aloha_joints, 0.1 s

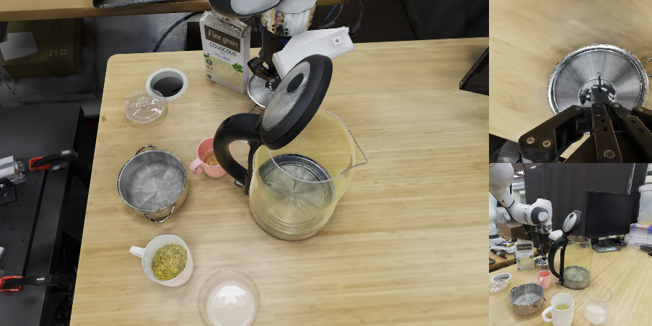R joints 21 39 -2 -93 6 132 -98, 652 232 47, -1 4 -100, -92 -39 0, 4. Camera 554 -244 623, 3 45 -89, 100 -6 0
[0.369, 0.683, -0.043, -1.623, 0.108, 2.308, -1.715, 0.04]

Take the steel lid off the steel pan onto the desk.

[0.358, 0.629, -0.048, -1.625, 0.103, 2.248, -1.724, 0.00]
